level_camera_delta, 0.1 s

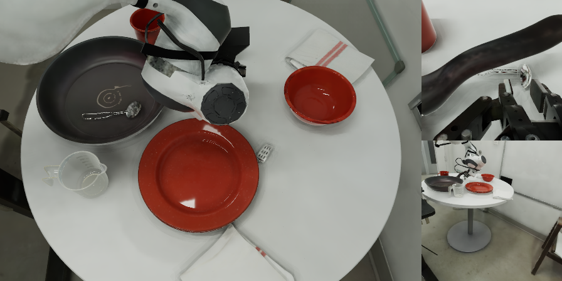R 17 595 518, -2 62 79, 100 1 1, 29. Camera 640, 0 89 45, 100 -1 0

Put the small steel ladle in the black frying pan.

R513496496500502499499
